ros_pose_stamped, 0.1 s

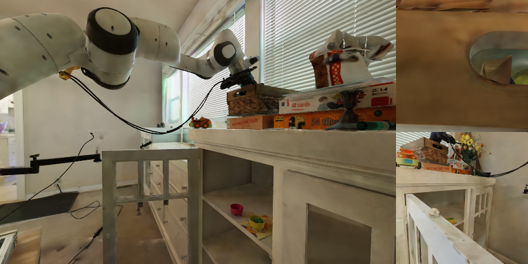R 898 -60 505, 58 -15 -80, 19 98 -5, 22. Camera 192 -462 394, 64 77 -3, 77 -64 0
pose: {position: {x: 0.8983, y: -0.0597, z: 0.5055}, orientation: {x: 0.085, y: 0.945, z: -0.053, w: 0.310}}
gripper: {position: 0.0220}

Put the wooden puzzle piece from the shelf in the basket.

pose: {position: {x: 0.9012, y: -0.0583, z: 0.5088}, orientation: {x: 0.086, y: 0.942, z: -0.050, w: 0.321}}
gripper: {position: 0.0004}
